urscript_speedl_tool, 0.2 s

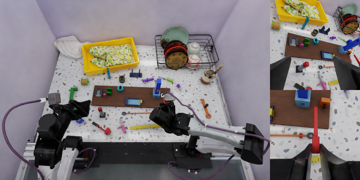R 170 852 349, 5 57 82, 99 -13 3, 14. L -248 709 327, 19 19 96, 88 -47 -8, 85. Camera 966, 0 87 49, 100 -1 0

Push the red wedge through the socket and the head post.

speedl(in_tool([-0.065, -0.044, 0.031, 0.00, 0.17, 0.08]), a=5) # right
rq_move(255) # right
speedl(in_tool([0.000, 0.000, 0.000, 0.00, 0.00, 0.00]), a=5) # left
rq_move(0) # left
